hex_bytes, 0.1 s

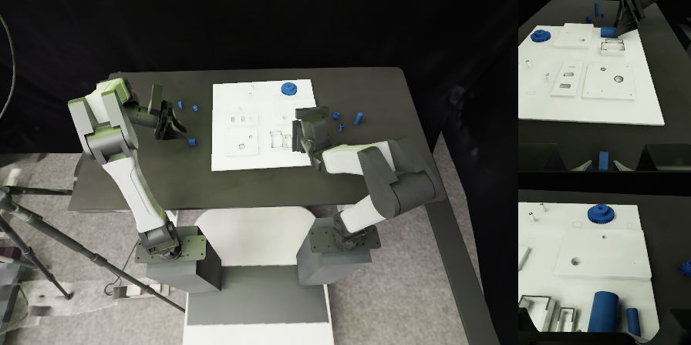R 142 799 534, -8 56 83, 99 0 10, 46. L -257 764 539, 87 49 8, 10 -1 -100, 24. Camera 830, -1 89 46, 100 1 0

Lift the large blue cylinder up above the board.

8008008008008008006318008057FE800800800ADA
